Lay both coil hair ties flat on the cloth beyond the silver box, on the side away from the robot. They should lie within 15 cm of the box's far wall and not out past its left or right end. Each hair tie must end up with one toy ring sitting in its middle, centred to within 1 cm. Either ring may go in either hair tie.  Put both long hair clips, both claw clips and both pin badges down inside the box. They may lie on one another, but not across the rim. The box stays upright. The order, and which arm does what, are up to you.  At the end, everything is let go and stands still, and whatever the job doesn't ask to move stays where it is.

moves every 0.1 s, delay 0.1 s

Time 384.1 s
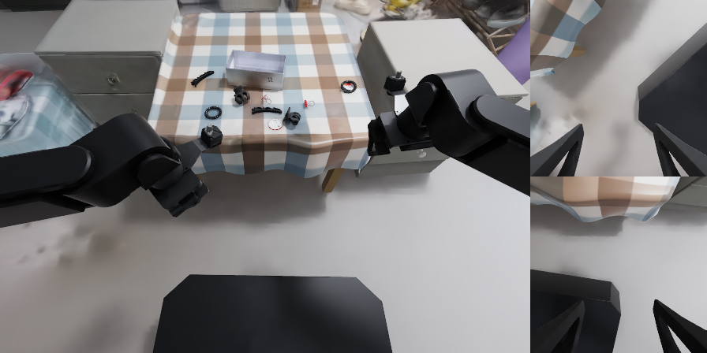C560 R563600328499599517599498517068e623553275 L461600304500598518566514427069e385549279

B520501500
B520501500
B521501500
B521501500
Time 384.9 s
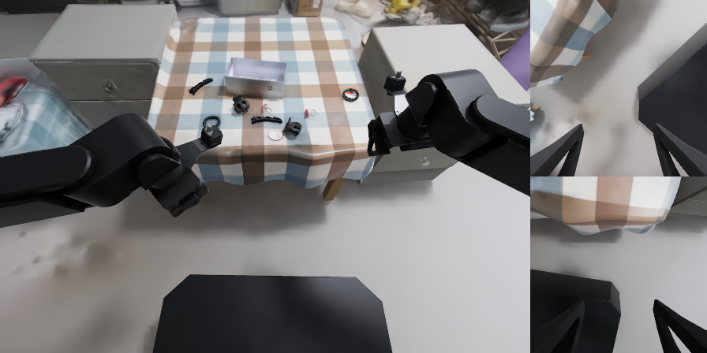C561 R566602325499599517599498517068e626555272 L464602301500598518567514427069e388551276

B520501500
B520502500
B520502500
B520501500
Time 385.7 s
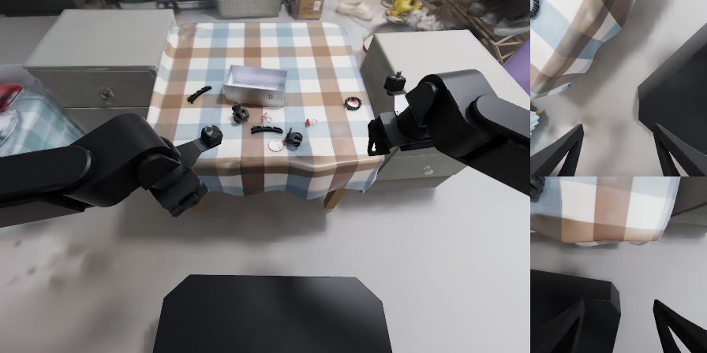C561 R562601324500599517599498517068e623554272 L460601301500598518566514426069e385551276

B520501500
B520501500
B520501500
B520501500
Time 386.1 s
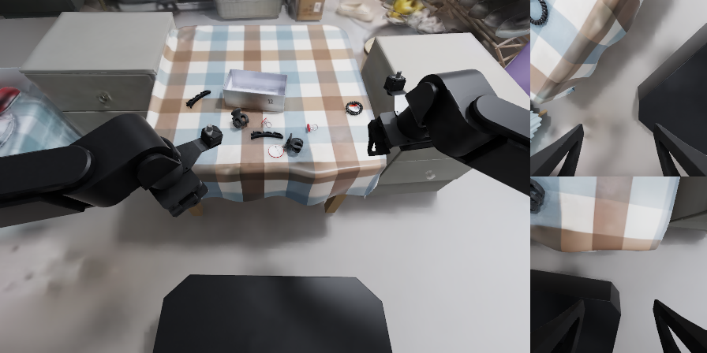C561 R564605324499599517598498518068e625558272 L462604300500598518567514427069e387554274

B520501500
B520501500
B520501500
B521501500
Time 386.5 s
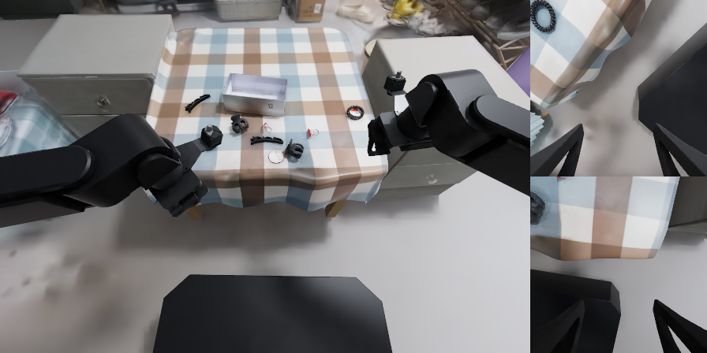C560 R564602327499599517599498517068e624555274 L462602303500598518567514427069e386551278

B521501500
B521501500
B521501500
B520501500
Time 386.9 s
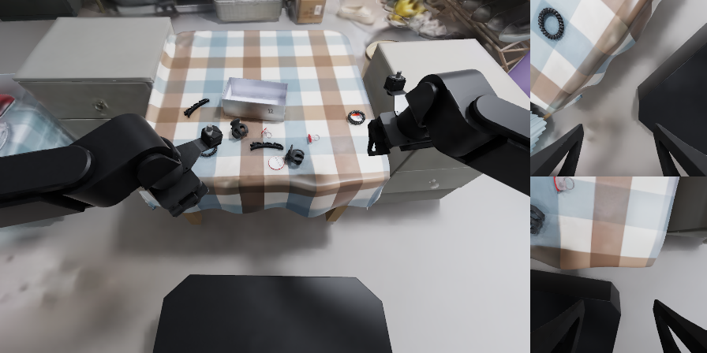C561 R565602323499599517598498517068e626555270 L463602299500598518567514427069e388551273

B520501500
B520501500
B520501500
B520501500
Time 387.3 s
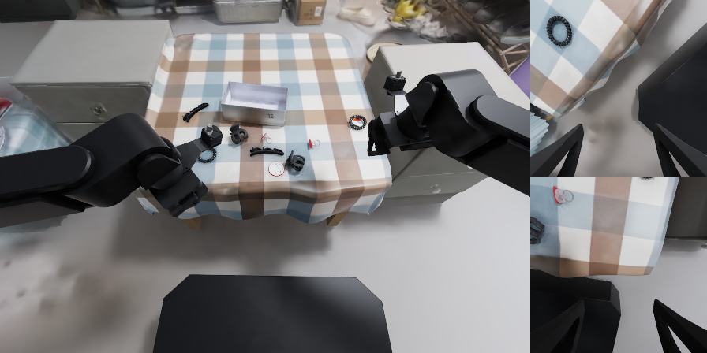C560 R565607326500599517599498516068e626560273 L463607303500598518566514426069e388556278

B520501500
B520501500
B521502500
B521502500
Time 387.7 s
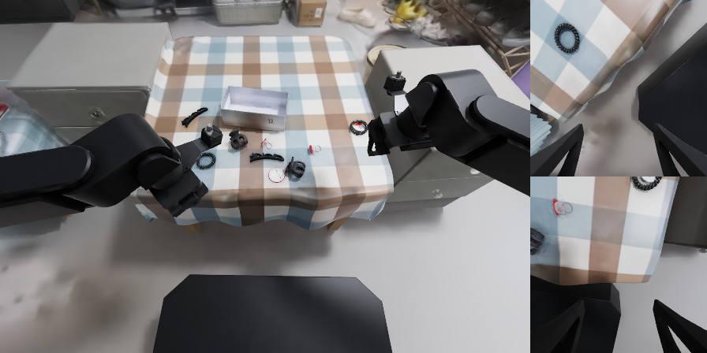C560 R565603326499599517598498517068e626556274 L463603302500598518567514427069e388552277

B521502500
B521501500
B520501500
B520501500
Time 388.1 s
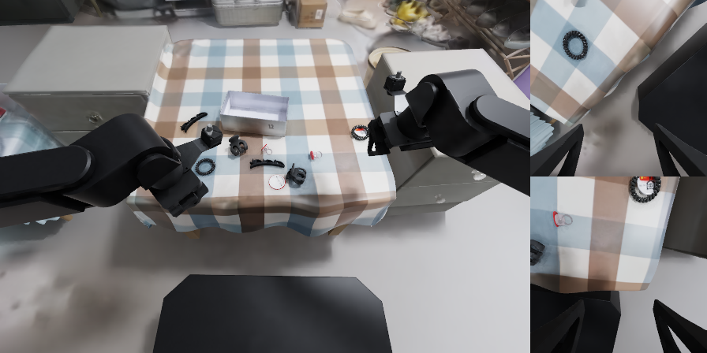C560 R560602325499599517599498517068e620555272 L458602301500598518567514427069e382551275

B520501500
B520501500
B520501500
B520501500
